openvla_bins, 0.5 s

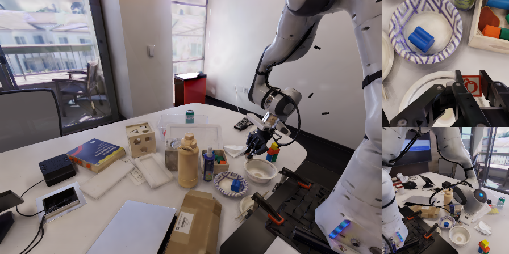R 275 133 888, -49 82 29, -24 -45 86, 27. Camera 655, 2 -88 -47

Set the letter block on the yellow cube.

177 102 148 129 122 125 0
